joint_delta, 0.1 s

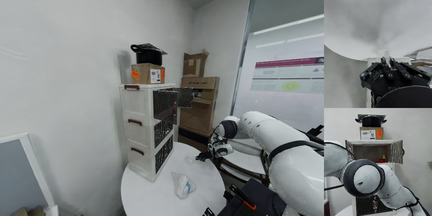R joints -36 80 -7 -73 85 119 -146, 593 -299 64, 63 53 -57, -63 78 1, 20. Camera 71 404 831, 84 -48 -26, -50 -87 -2

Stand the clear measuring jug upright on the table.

R486516513519509498489480
